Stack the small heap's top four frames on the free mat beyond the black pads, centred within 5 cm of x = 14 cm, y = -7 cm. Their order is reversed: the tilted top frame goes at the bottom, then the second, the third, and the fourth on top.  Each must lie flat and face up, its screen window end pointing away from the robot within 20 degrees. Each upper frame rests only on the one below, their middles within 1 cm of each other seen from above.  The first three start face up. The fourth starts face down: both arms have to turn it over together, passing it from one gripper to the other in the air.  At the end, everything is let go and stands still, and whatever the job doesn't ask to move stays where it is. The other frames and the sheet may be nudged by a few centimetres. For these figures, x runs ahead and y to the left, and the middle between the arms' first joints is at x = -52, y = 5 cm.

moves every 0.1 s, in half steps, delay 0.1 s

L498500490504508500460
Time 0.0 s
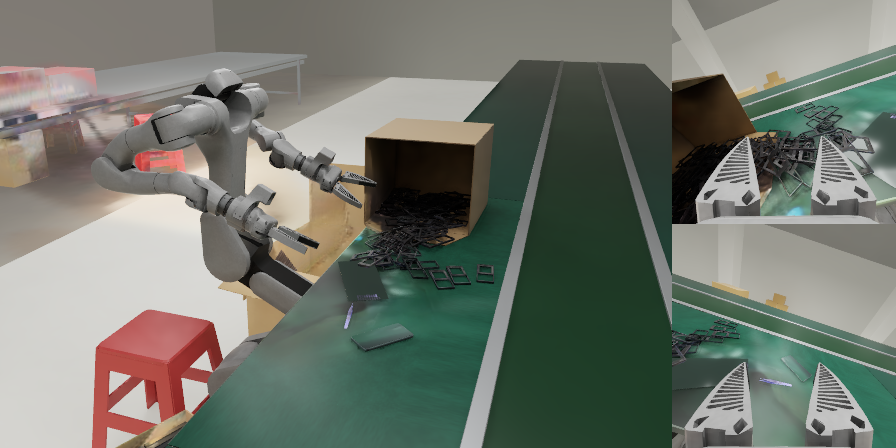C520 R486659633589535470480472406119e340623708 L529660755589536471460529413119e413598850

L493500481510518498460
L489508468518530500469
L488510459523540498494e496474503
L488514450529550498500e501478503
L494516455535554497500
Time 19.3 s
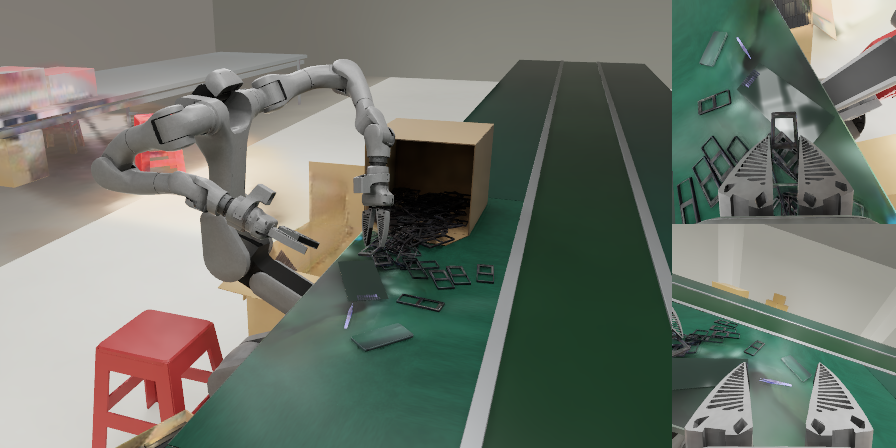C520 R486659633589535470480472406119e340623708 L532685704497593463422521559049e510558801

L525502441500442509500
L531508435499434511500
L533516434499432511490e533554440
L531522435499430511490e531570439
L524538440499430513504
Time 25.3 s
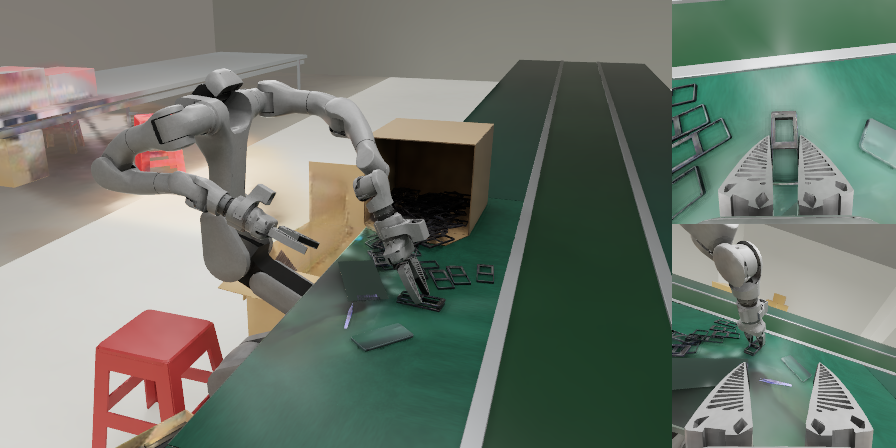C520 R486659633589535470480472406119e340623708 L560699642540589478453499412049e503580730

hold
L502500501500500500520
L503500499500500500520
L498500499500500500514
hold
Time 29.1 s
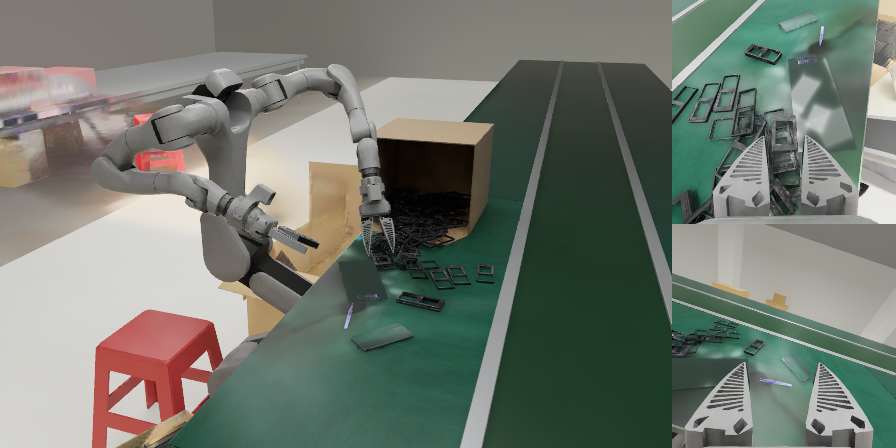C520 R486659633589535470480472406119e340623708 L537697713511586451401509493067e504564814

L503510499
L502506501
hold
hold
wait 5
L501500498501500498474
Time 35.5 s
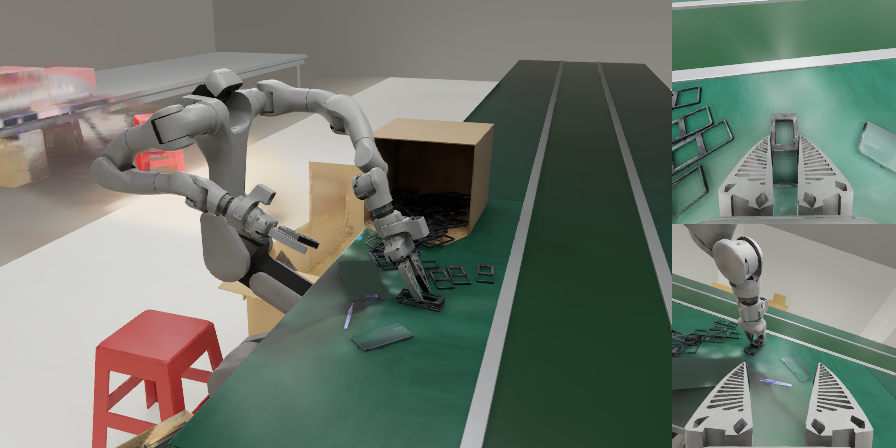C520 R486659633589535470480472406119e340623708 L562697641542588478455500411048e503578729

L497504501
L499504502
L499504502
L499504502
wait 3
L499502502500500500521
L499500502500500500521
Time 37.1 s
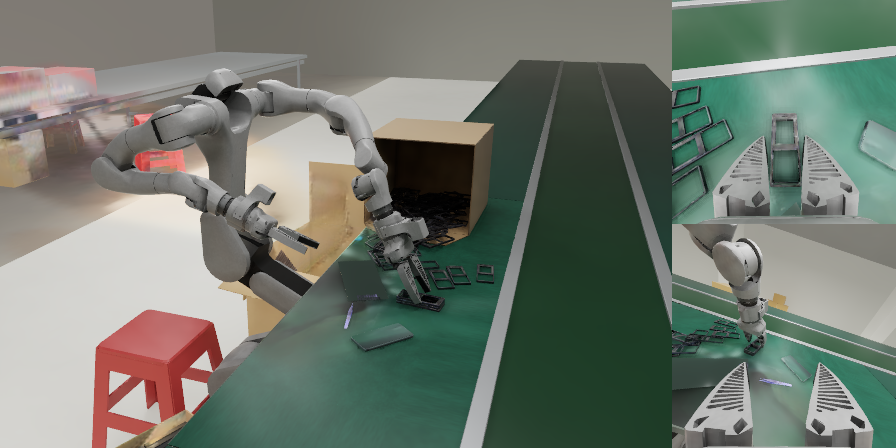C520 R486659633589535470480472406119e340623708 L561698642542588478454501411067e504576731

L491456518501504503500
L487450536502510505500
L480454575506522511500
L474462603509532518500
L475472628514538518500
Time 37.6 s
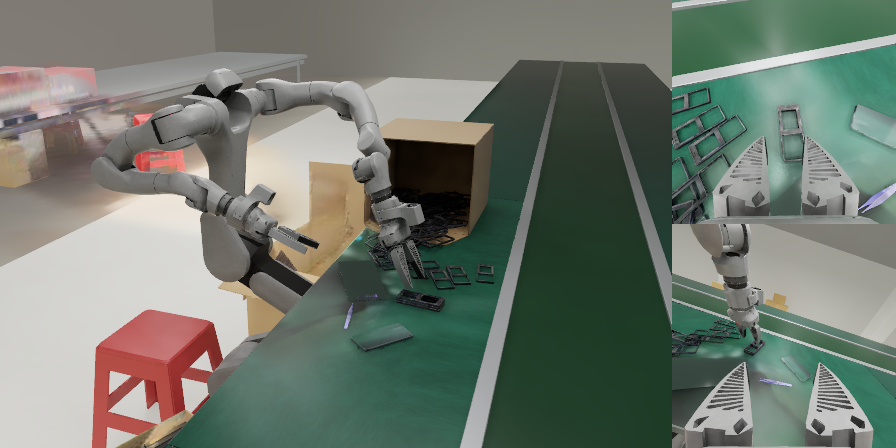C520 R486659633589535470480472406119e340623708 L555689655531592477440500420067e509566743

L474480634516540517500
L469486636518540517500
L467490635519540516500
L466494637520542514500e511490570
L465498636522542515500e510500567
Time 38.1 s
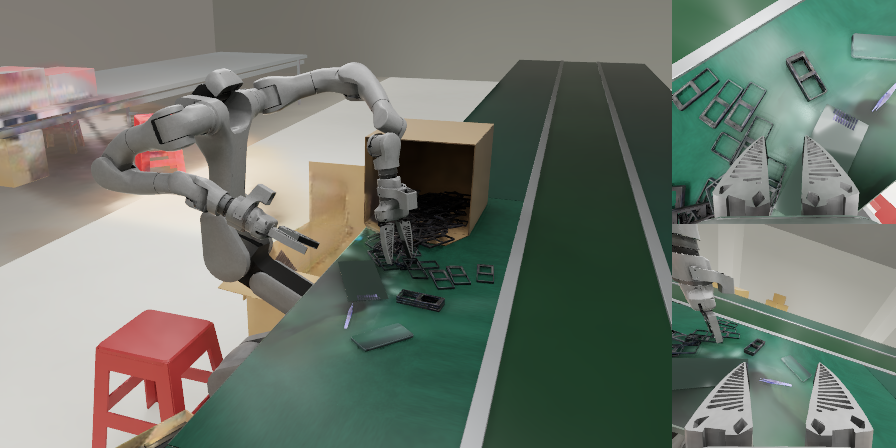C520 R486659633589535470480472406119e340623708 L548687685513598483417501445067e513557760

L464508624520534514500
L466508605517528510500
L471504579514524507500
L478500560511520505500e492476512
L486498540507514503500e489472499
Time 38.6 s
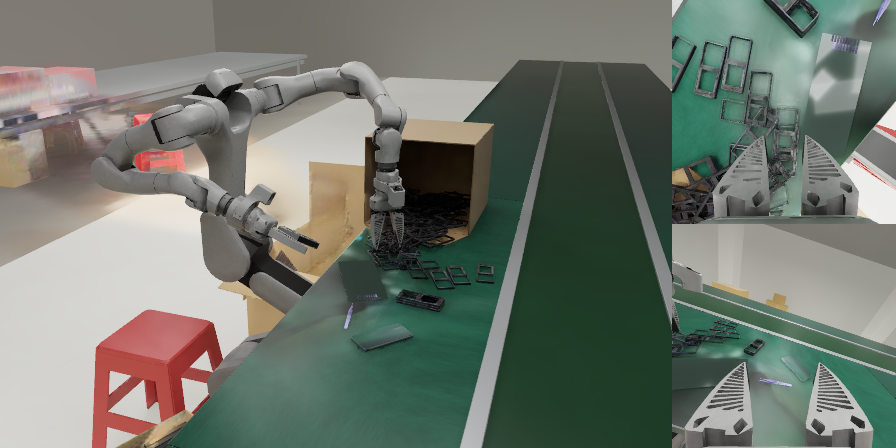C520 R486659633589535470480472406119e340623708 L540689714500600499404500472067e514556772

L496492518503508499500
L498494504
hold
L503498499
L503498499
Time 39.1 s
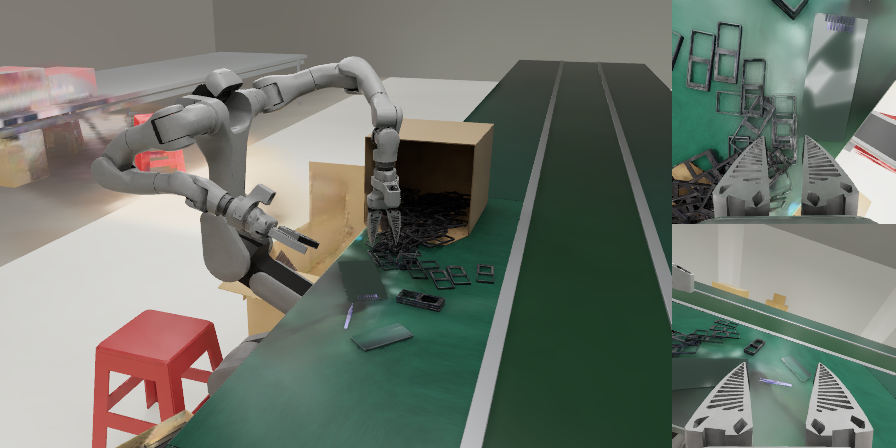C520 R486659633589535470480472406119e340623708 L539689717501600500403501476067e513553772

Le496492494
hold
L496496494
L495498497
L496500500
hold
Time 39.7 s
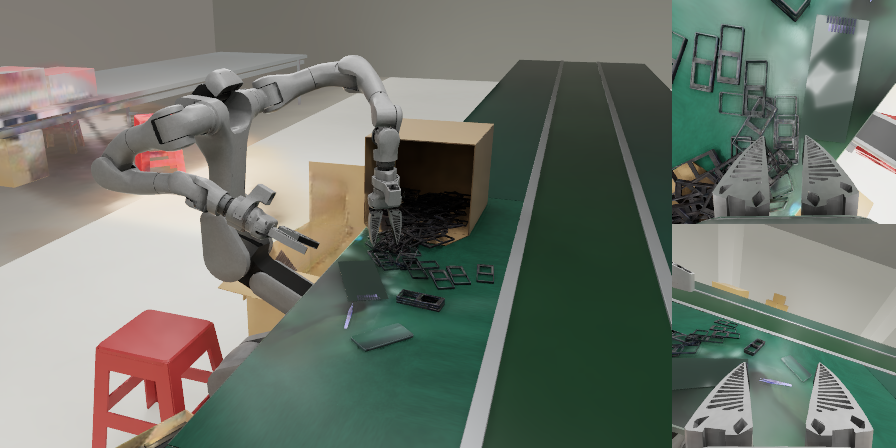C520 R486659633589535470480472406119e340623708 L540688716501600500403501476067e513552771

hold
hold
hold
hold
L503522499
L505542498500502500500
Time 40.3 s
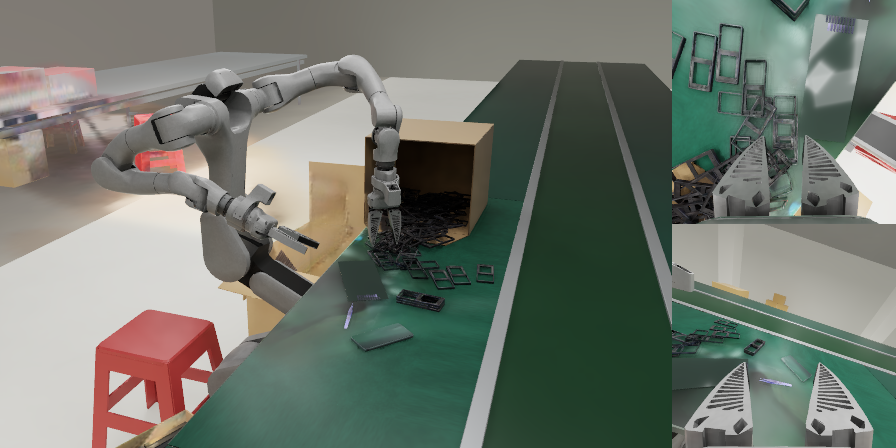C520 R486659633589535470480472406119e340623708 L539689716501600500403500475067e513553771

L506550501
L504548500502504501500
L504538500e502512477
L502530501e499504479
L504514495
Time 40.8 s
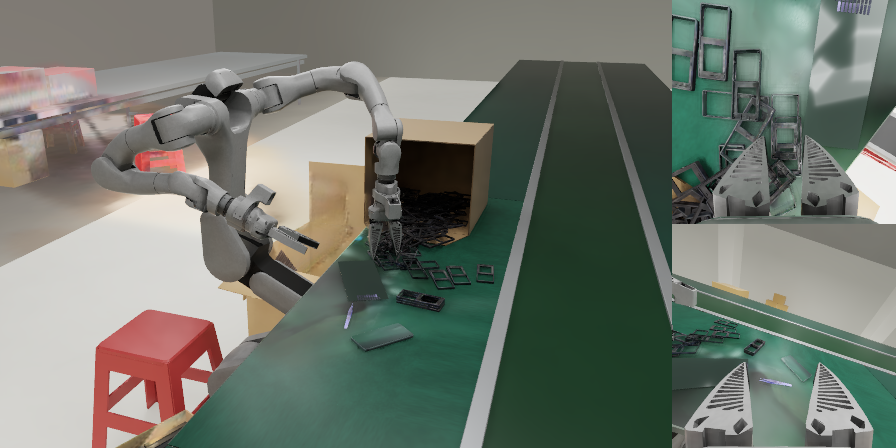C520 R486659633589535470480472406119e340623708 L540700716500600501403500478067e515557767

L502506496
L501504498
L502504501
hold
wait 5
L502500501500500500474
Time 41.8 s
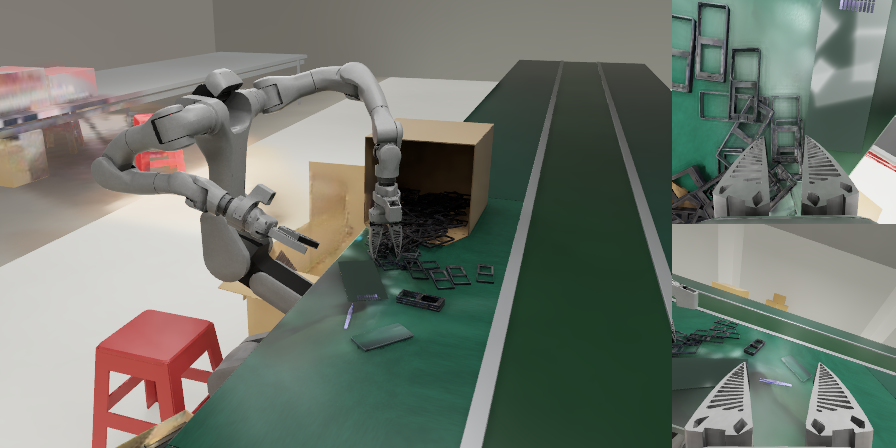C520 R486659633589535470480472406119e340623708 L540701716500600501403500478067e514558766

L500500500500500500474
L500500500500500500489
L500500500500500500494
L500500500500500500494
L500500500500500500494
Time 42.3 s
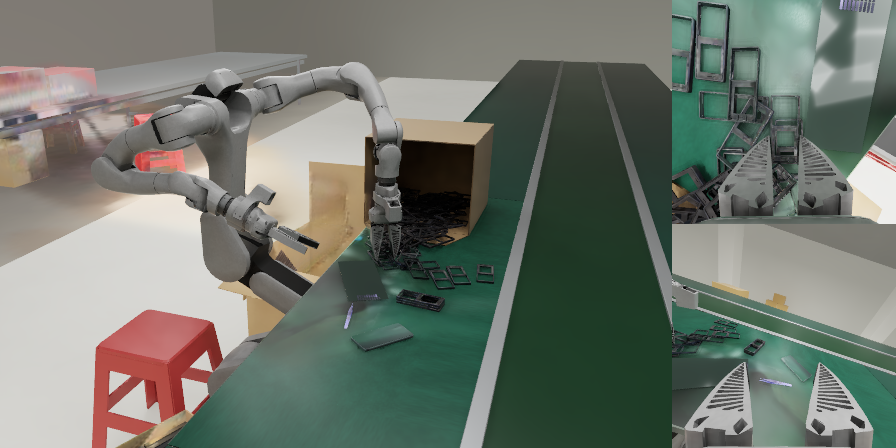C520 R486659633589535470480472406119e340623708 L541701716500600500403500478049e514558764

L498498499500500500504
L496496498
L481494460
L463492423
L461474433
L466458460
L481448480
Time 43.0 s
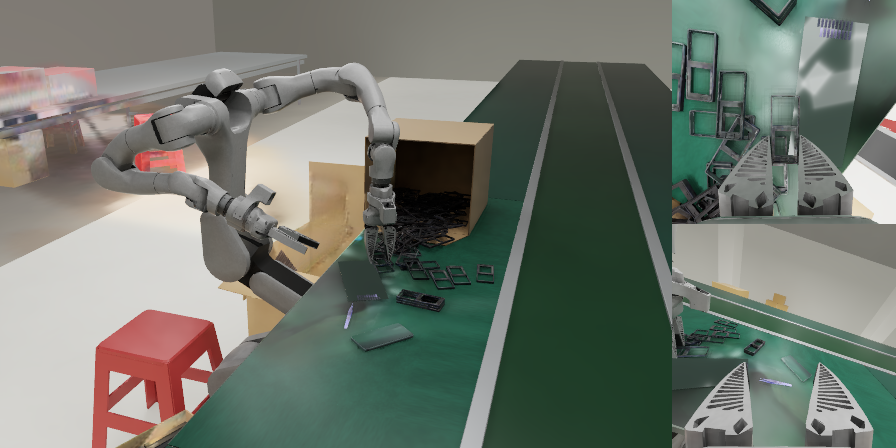C520 R486659633589535470480472406119e340623708 L534696704500600500403500477049e513556758

L488450488
L494468495e486470493
L496488498e490480493
L495494496
L493496497
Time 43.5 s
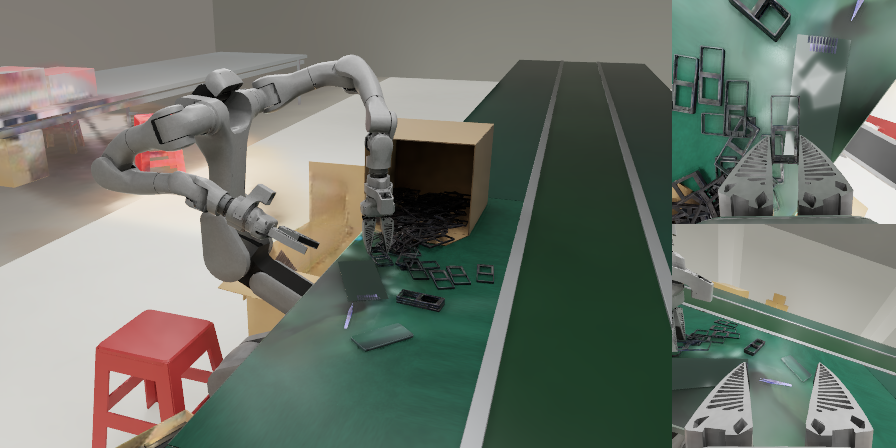C520 R486659633589535470480472406119e340623708 L533690703501600501403501478049e510551757

L492498498
L492498498
L496498498
hold
hold
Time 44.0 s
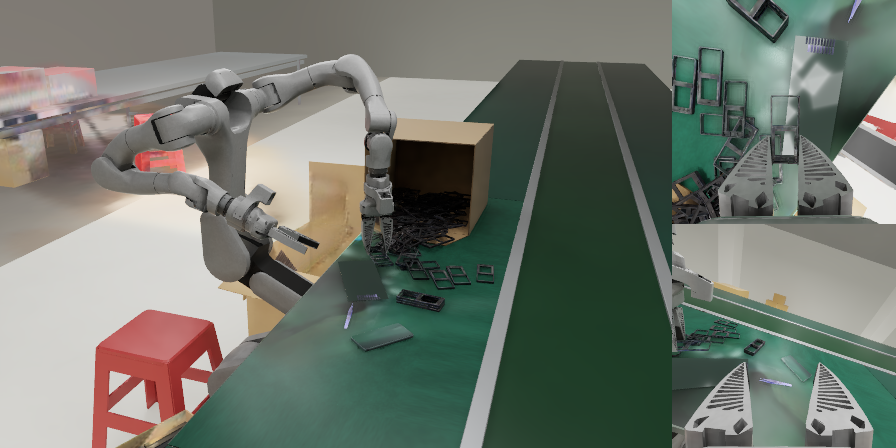C520 R486659633589535470480472406119e340625707 L533690702500600500403500478049e510550759

hold
R510494507502490496460 L499488497493506501500
R520490514505482494460 L498476495485512499500
R540484528508468488473 L503456488474520499500
R555480537509456485500 L506440483465526499500
R573476543511444481500e561618376 L507424477456530499500
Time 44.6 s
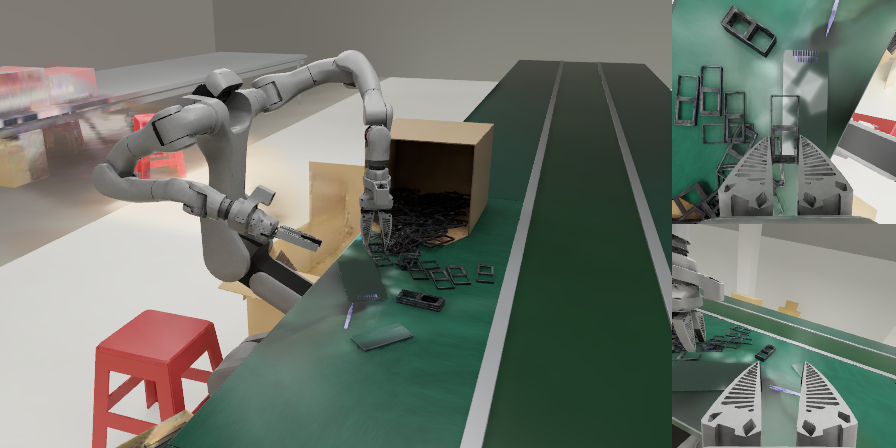C520 R492657639595531492499479402073e347635697 L532683700499599485400498492049e510548773

R584474551513434477500 L507412472449536500500
R589474551512432475500 L508408468446538501500
R589474546513434473500 L510408465446536501500
R587472545512434475500 L512410461446538501500e483554596
R584472546512432475500 L514414460447538499500e495564566
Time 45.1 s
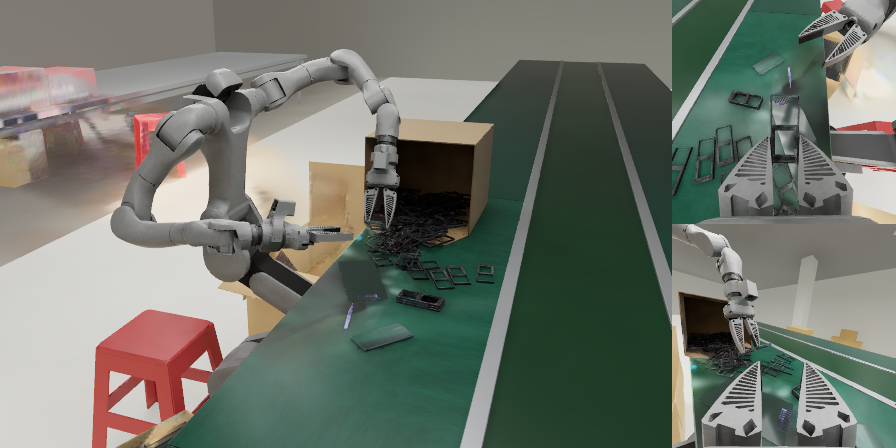C520 R512654655585509552553488416073e372657664 L533659690485582445404502529048e507551801

R575470538509442476500e657506373 L513440468454530503500
R567468527508452479500e646486396 L510454469460528501500
R547478518505462485500 L510470469470522499500
R538472513504470486500 L507484472478518501500
R525478507502480490500 L503496479485512499500
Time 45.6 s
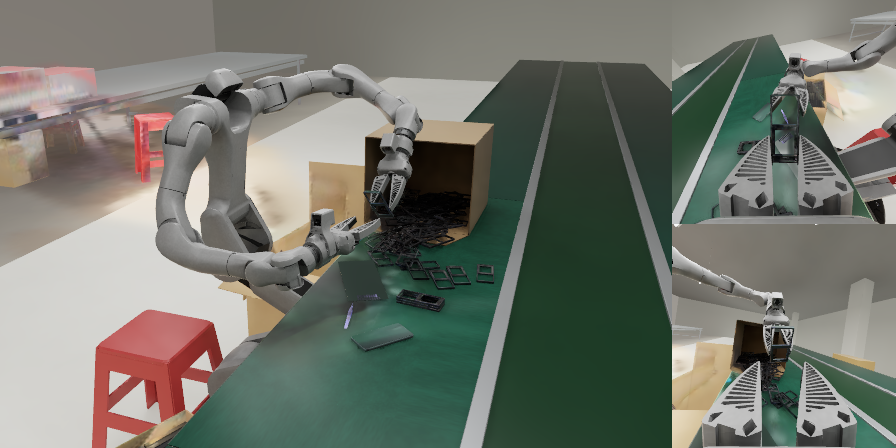C520 R524649667555490583582486444073e403658641 L535646682469560426414514548048e509562805

R516486494499490493500 L501502483489508499500
R509492495497496496500 L502502492496504500500
R504494495
hold
hold
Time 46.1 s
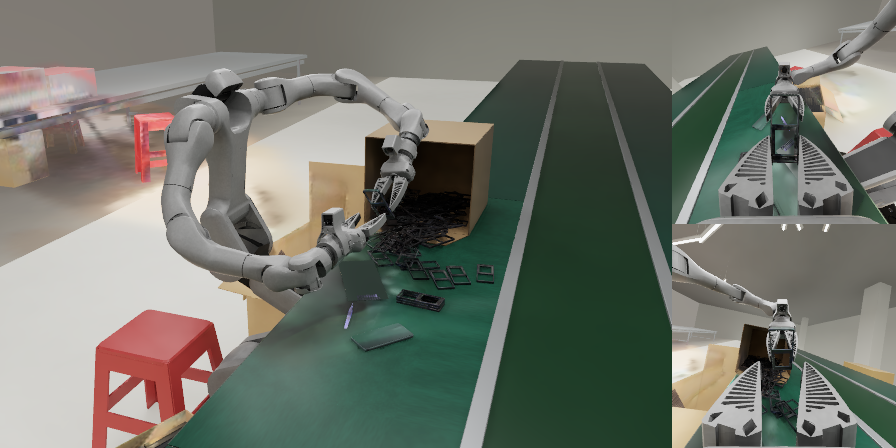C520 R526647666551489586584483448073e409653633 L535646680466557425416517551048e511565802

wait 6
R506488516
R512476530
R511476534501498498500
R509482533e491486476
R510486527e489482468
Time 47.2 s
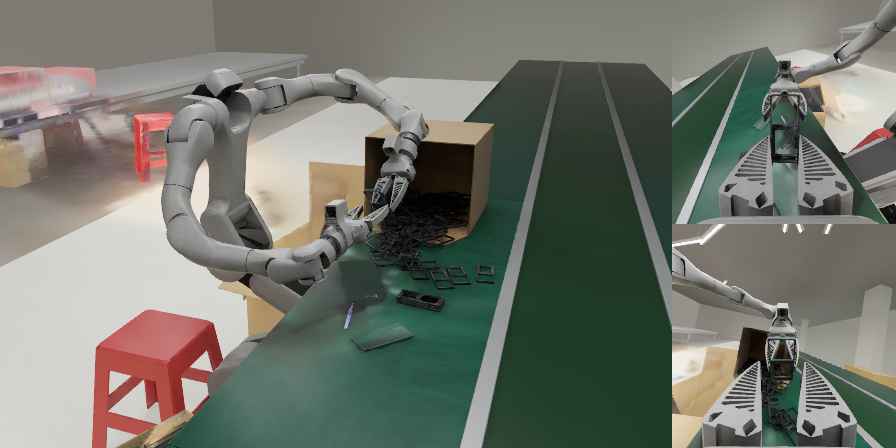C520 R529642673550487586584484449073e408653632 L535646680466557425415517551048e511565802

R506486510
R504490506
R504494506
Re498490486
Re496490485
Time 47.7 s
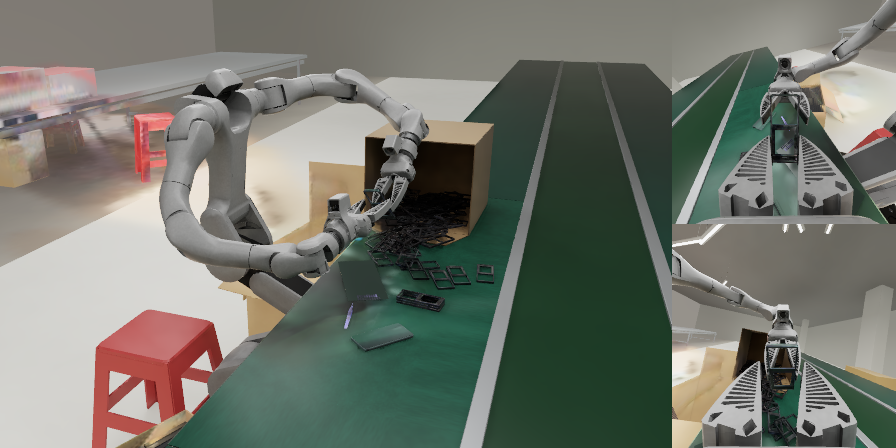C520 R530640676550488586584483449073e407651628 L535646680466557425415517551048e511565802

R500498496
hold
hold
hold
R500500500500500500468
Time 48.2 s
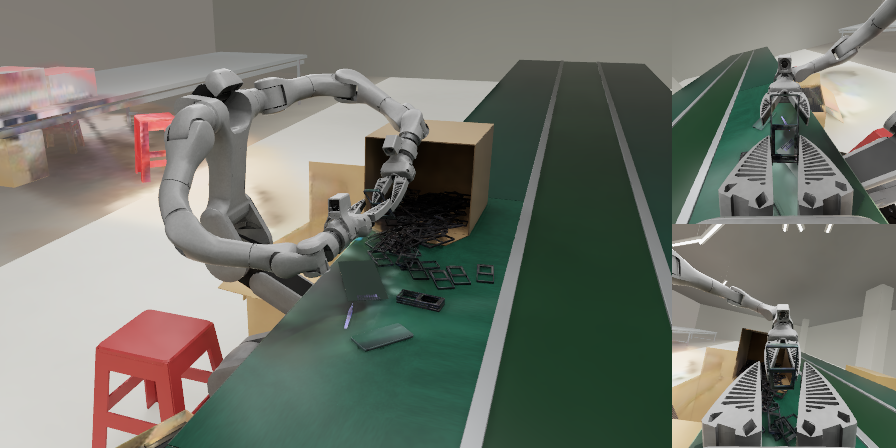C520 R530639675550488586584482449073e407650627 L535646680466557425415517551048e511565802

R500500500500500500468
R500500500500500500487
R500502500500500500492
R500502500500500500492
R500500500500500500492
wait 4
L500500500500500500525
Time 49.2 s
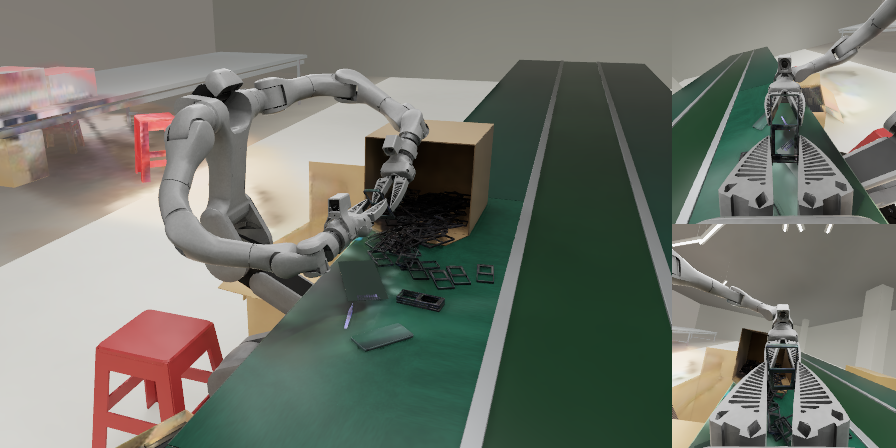C520 R530639675550488586584482449049e407650627 L535646680466557425415517551048e511565802

L500500500500500500525
L500500500500500500516
hold
hold
hold
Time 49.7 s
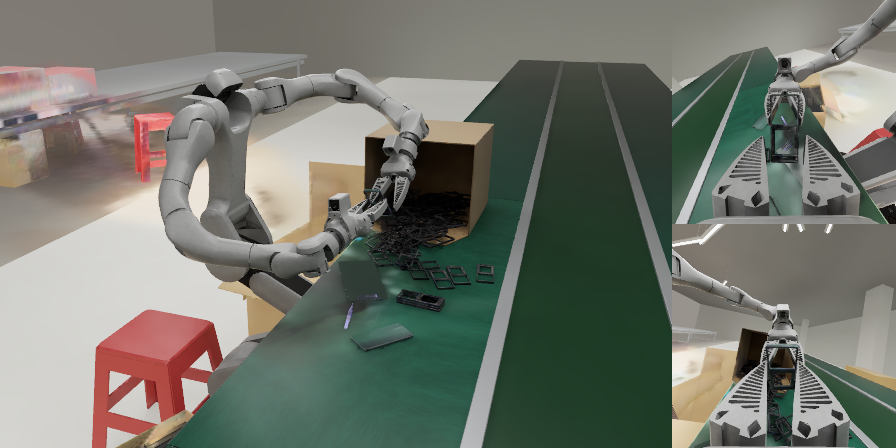C520 R530639675550488586584482449049e408649626 L535646680466557425415517551071e511565803

hold
R502508490496498498490 L504488511
R505516480492498498490 L509474522
R510522474474492494490 L517464530
R513524473459486489490 L520460532
R523522465445482485490e574436446 L517468526
R530528461435480483490e579420440 L513476519
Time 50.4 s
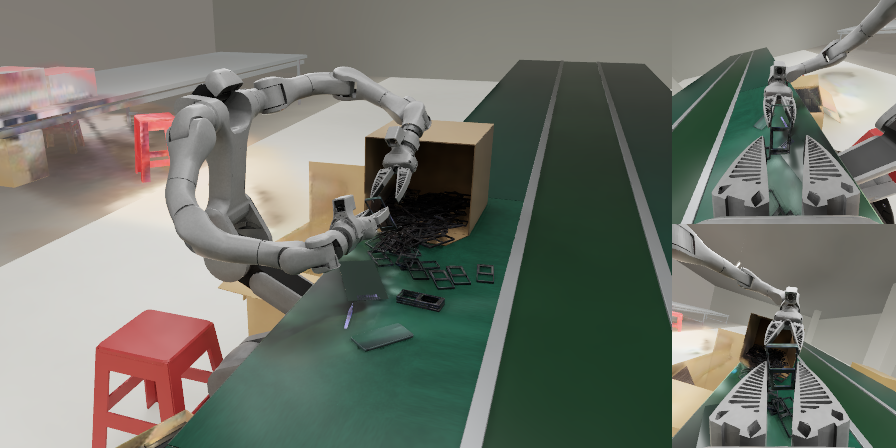C520 R532648671540509591588467465049e418643622 L537639686466557425416517551071e509563806

R536520446431480478490 L506488510
R536516451431480478490 L505494504
R538518452431478478490 L502496501
R538518456432478479490
R542516458431478478490
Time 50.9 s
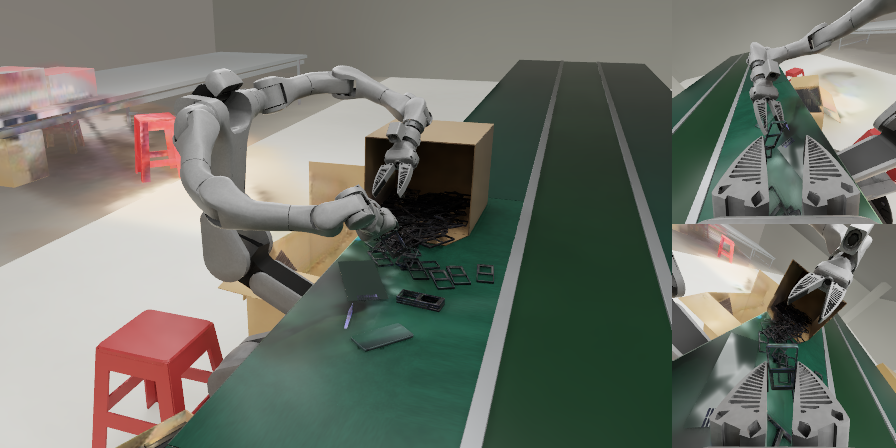C520 R539660660528558576583445511049e434624612 L538638687466557425415517551071e508562807

R537520469432476479490
R533524476433476482490e537446493
R533528476433476482490e530450492
R540520470432476479490
R538524476433476482490
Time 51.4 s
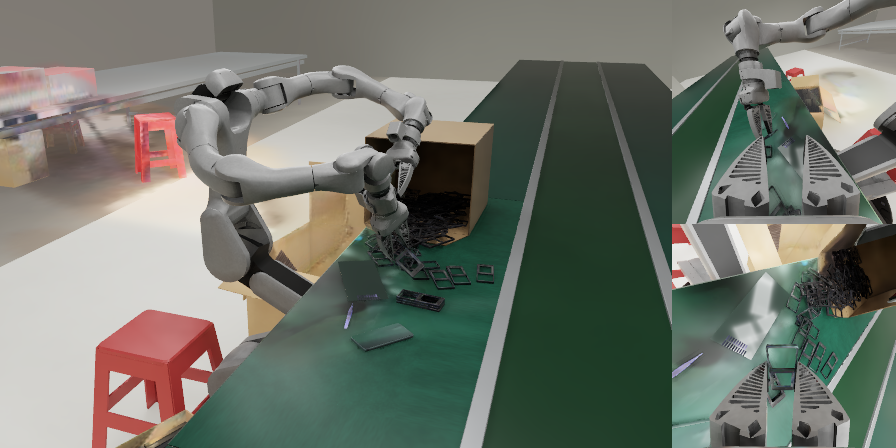C520 R547670651528590534567456560049e444613611 L538638687466557425415517551071e508562807

R532532484434476485490
R529536485435478483490e521482508
R524534491443480484490e515482505
R528516491450482485490
R520516494461486488490
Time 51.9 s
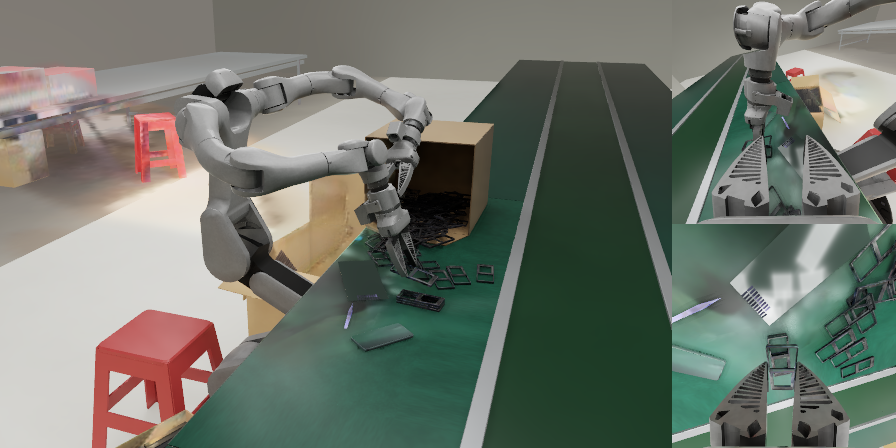C520 R553680644538592488550491586049e449610613 L538638687466557425415517551071e508562807

R511522501473490492490
R504524500486496498490e507484499
R504518502e507474494 Le501490494
R513494500 Le501490494
R507492499 L504496497
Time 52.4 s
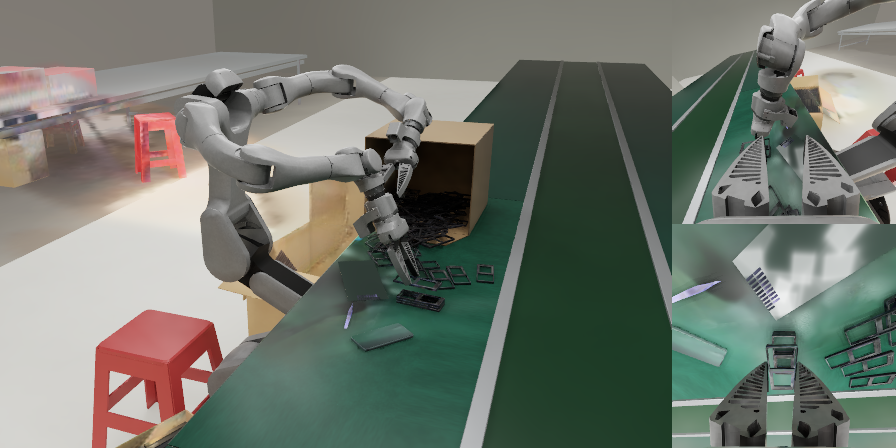C520 R555685644542588478546501589049e451609614 L538638687466557425415516551071e508561806

hold
L502504501
L502504501
hold
hold
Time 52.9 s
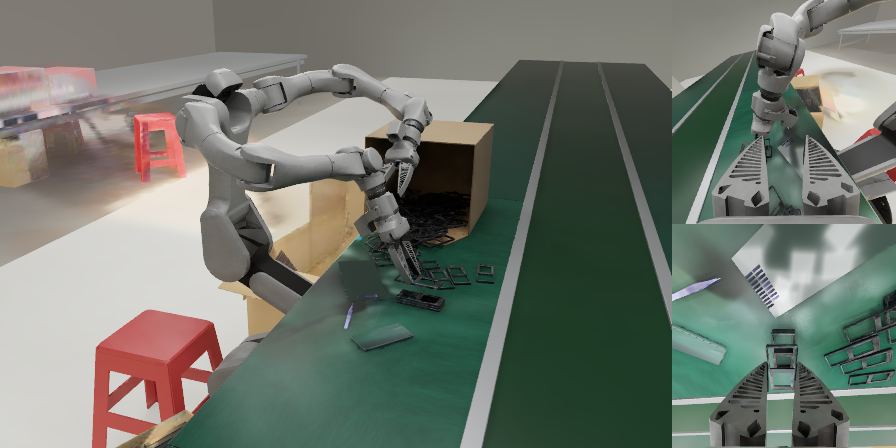C520 R555685644542588478546500589049e451608614 L538638687466557425415517551071e508561806

hold
hold
R505520498
R511538496501498498490
R508544497
R504544497e503494499
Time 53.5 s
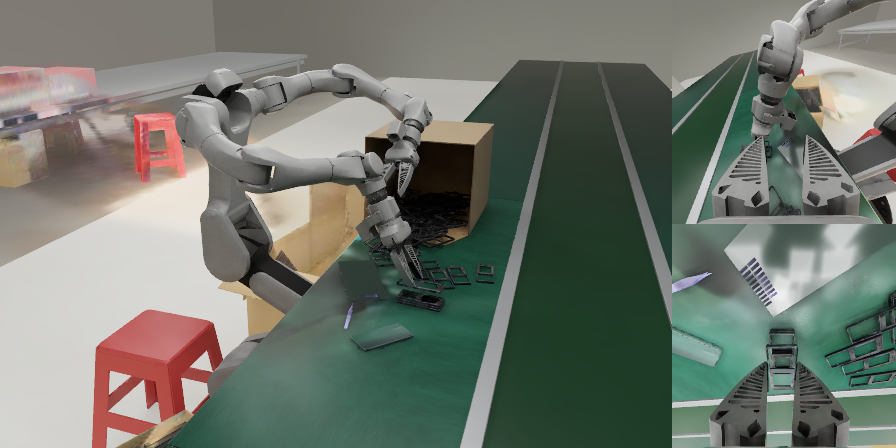C520 R557690644543588479545499589049e451609615 L538638687466557425415517551071e508561806

R501534498e505486498
R512508497
R507506499
R503508499
R501506498
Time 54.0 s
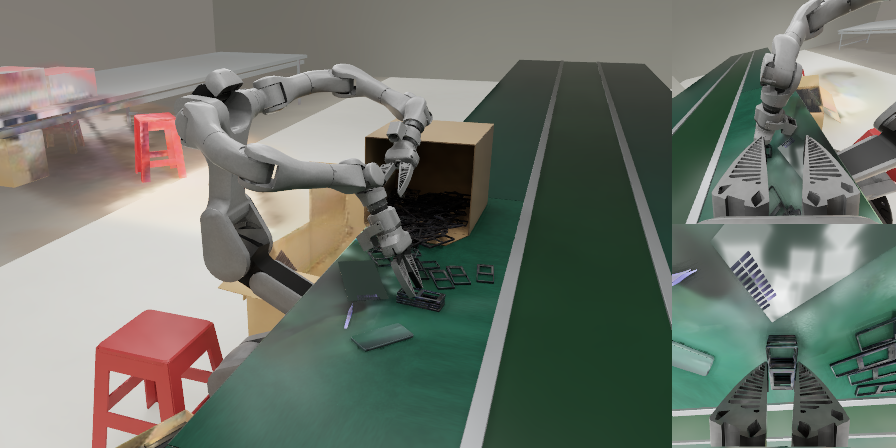C520 R557695644543588479545499589049e452608615 L538638687466557425415517551071e508561806

R498506499e502488496
R498504499e502488496
R504494502
hold
hold
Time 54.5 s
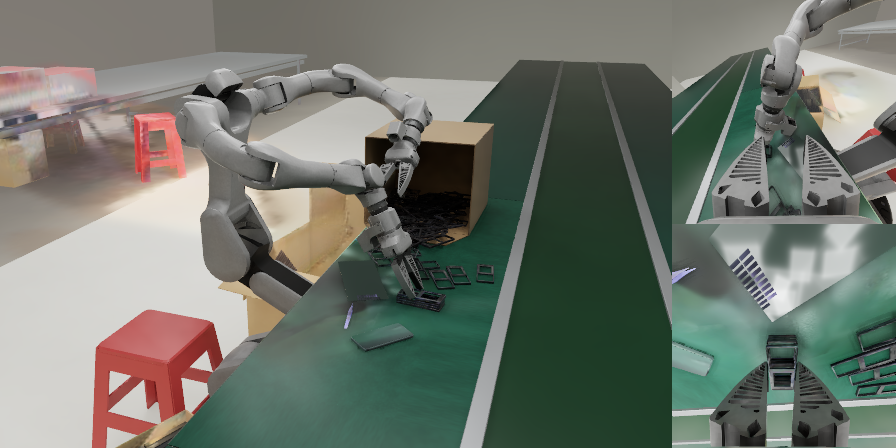C520 R557696644543588479545499589049e452607615 L538638687466557425415517551071e508561806

hold
hold
hold
hold
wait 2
R500500500500498500520
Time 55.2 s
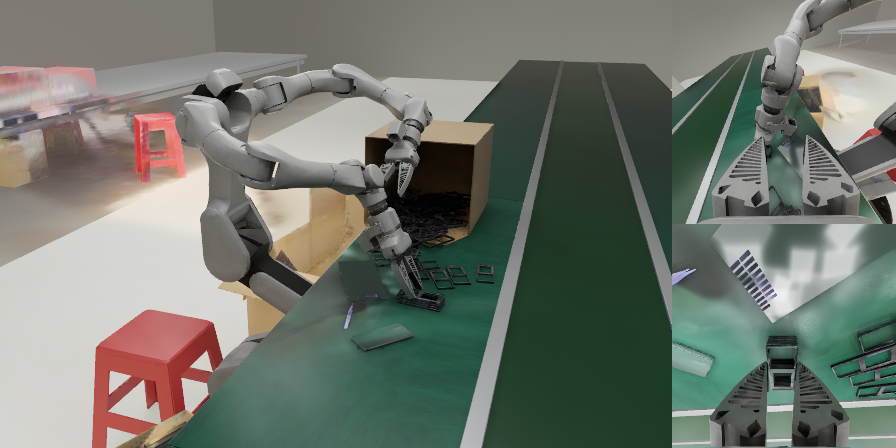C520 R557696644543588479545500589049e452607615 L538638687466557425415517551071e508561806

R500500500500498500520
R501500498500500500515
hold
hold
hold
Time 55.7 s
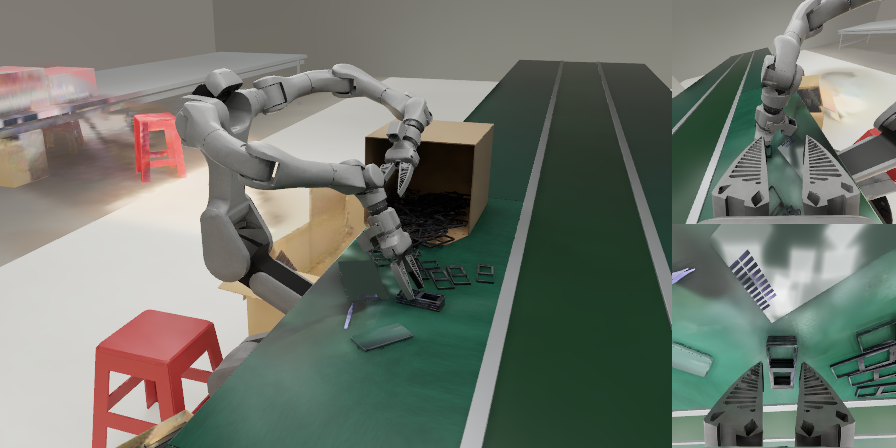C520 R557696644543588479545499589067e452607614 L538638687466557425415517551071e508561806

hold
R497488501
R495474502
R487448505
R479430508
R473430510e491446476
R469436510e490442475
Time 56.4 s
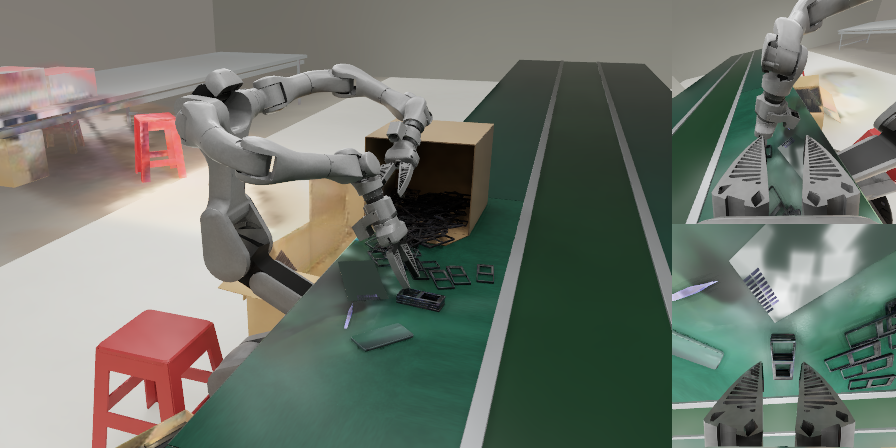C520 R551686646541589479545500589067e451602612 L538638687466557425415517551071e508561806

R485446504
R491466500
R492488498
R498494499e501482498
Re503482499
